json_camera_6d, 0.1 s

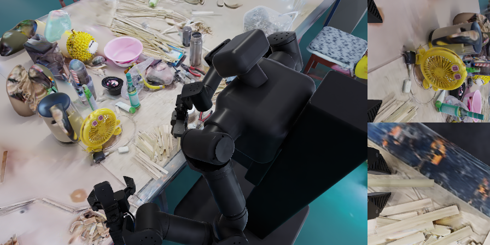R -21 67 1315, -1 58 82, -99 -11 6, 28. L -280 229 956, -39 -26 88, 89 -35 29, 108. Camera 1133, 0 -58 -82
{"right": {"position": [-0.021, 0.067, 1.315], "rotation": [-0.123, 0.810, -0.573, -0.992, -0.107, 0.061], "gripper": 0.028}, "left": {"position": [-0.280, 0.229, 0.956], "rotation": [-0.232, -0.898, -0.374, 0.889, -0.351, 0.292], "gripper": 0.108}}

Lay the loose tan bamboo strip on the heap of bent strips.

{"right": {"position": [-0.020, 0.071, 1.319], "rotation": [-0.121, 0.810, -0.573, -0.993, -0.105, 0.061], "gripper": 0.027}, "left": {"position": [-0.280, 0.229, 0.956], "rotation": [-0.232, -0.898, -0.374, 0.889, -0.351, 0.292], "gripper": 0.108}}
